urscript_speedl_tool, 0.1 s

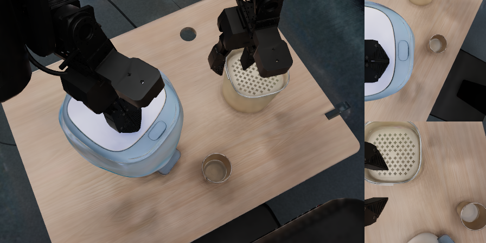R 110 660 354, 0 100 0, -97 0 -24, 49. L -91 564 188, 20 97 -13, -59 1 -80, 0. Camera 835, 0 95 32, 100 0 0

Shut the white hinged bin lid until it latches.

speedl(in_tool([0.000, 0.000, 0.000, 0.00, 0.00, 0.00]), a=5) # right
rq_move(139) # right
speedl(in_tool([0.001, 0.011, -0.024, 0.00, 0.00, 0.00]), a=5) # left
rq_move(255) # left
